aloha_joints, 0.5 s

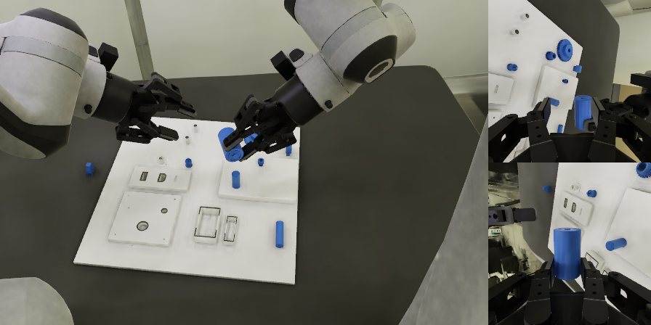R joints 48 7 -46 -145 69 115 -101, 395 -70 139, -11 79 -60, 5 -60 -80, 30. L joints 9 2 -20 -145 -81 132 3, 447 29 164, 11 -78 -62, 7 -62 78, 50. Camera -151 5 702, 67 -10 -74, -15 -99 0
[0.164, 0.041, -0.357, -2.532, -1.408, 2.307, 0.050, 0.59, 0.843, 0.126, -0.803, -2.539, 1.204, 2.002, -1.765, 0.36]

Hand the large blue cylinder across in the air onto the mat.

[0.129, 0.061, -0.388, -2.543, -1.524, 2.308, 0.105, 0.59, 0.814, 0.212, -0.798, -2.492, 1.254, 1.923, -1.846, 0.01]
